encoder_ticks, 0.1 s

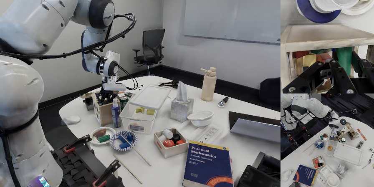R joints 13 50 21 -103 -7 140 -41, 473 357 114, -25 8 -96, -93 26 27, 29. Camera -17 -461 649, 63 64 -44, 70 -71 -2
2197,2619,2284,876,1967,3640,1577,29

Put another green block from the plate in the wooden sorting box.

2211,2647,2273,907,1961,3636,1586,42
